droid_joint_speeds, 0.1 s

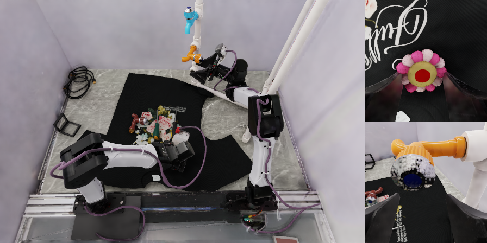R joints 8 125 85 53 -58 14, 534 -88 235, 41 91 12, 91 -40 -6, 73. L joints -68 95 52 -23 -24 -41, 168 11 39, 51 -19 -84, -37 -93 -1, 60. Camera -190 9 945, 53 -4 -85, -2 -100 3

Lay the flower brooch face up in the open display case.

[0.00, 0.00, 0.00, 0.00, 0.00, 0.00, 0.15, 0.16, -0.32, 0.15, -0.55, -0.08, -0.14, 0.77]
